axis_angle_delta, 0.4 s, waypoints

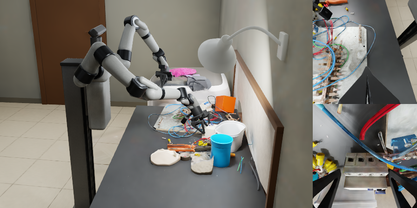R 579 -35 42, 49 -18 -85, 34 94 -1, 88. L 311 282 177, -7 -70 -71, -100 10 0, 0. Camera 504 -1747 803, -11 93 -34, 99 11 0

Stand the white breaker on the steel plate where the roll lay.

right position: 0.2 0.2 -0.8; rotation: 0.41 -0.31 0.86 1.2; gripper: 4.9
left position: 0.0 0.0 0.0
